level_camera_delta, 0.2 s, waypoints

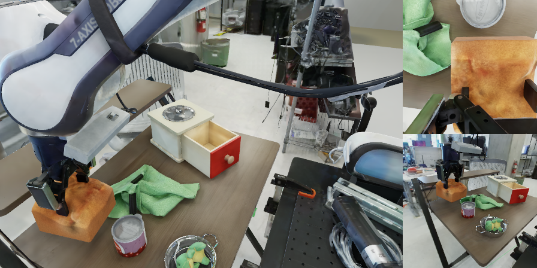R -246 403 371, -2 100 -4, -22 -4 -97, 67. Camera 528, 0 56 83, 100 0 0

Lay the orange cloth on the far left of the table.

R496498502504502498460
